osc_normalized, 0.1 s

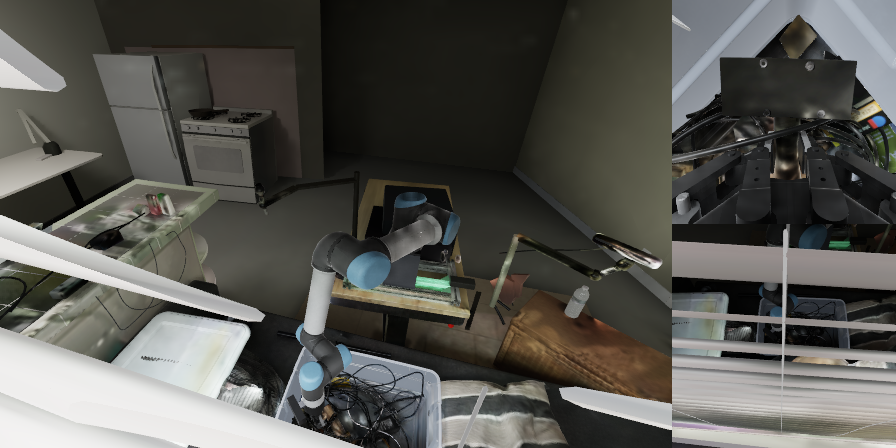R 579 -239 -234, -1 1 -100, -69 -72 0, 20. Camera 1152 -27 990, -82 -20 -53, -23 97 0

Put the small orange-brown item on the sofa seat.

[-0.068, 0.008, 0.139, -0.002, -0.002, -0.032, 1.00]
